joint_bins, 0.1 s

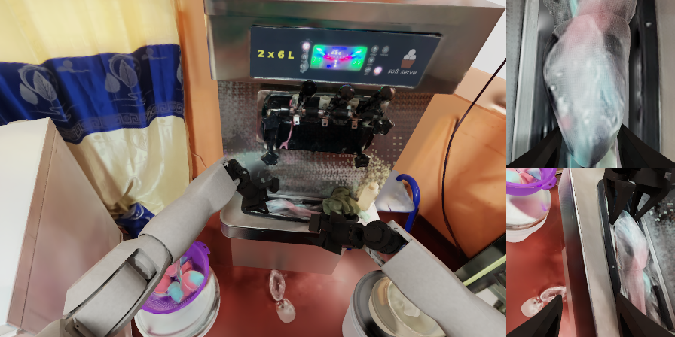R joints -8 -39 28 106 10 -20 41, 555 -112 70, 49 61 -63, 87 -26 42, 44. L joints 45 18 -50 -55 -10 8 68, 695 10 1, -1 -58 -82, -99 10 -6, 45. Torso joints -380. Base. Camera 157 60 712, 72 0 -70, 0 -100 1

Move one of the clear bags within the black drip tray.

128 128 128 128 128 128 128 126 128 128 128 128 128 128 128 114 128 128 128 128
